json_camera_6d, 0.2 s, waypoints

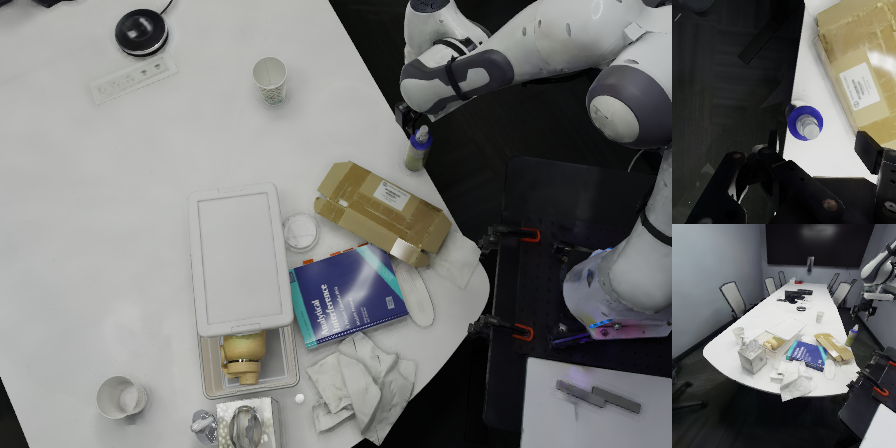R 195 -220 1402, 11 47 87, -84 51 -17, 76. Camera 1483, 0 -31 -95
{"arm": {"position": [0.195, -0.220, 1.402], "rotation": [0.527, 0.718, -0.454, -0.842, 0.512, -0.169], "gripper": 0.076}}

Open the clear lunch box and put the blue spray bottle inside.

{"arm": {"position": [0.195, -0.219, 1.406], "rotation": [0.530, 0.716, -0.454, -0.840, 0.515, -0.168], "gripper": 0.076}}
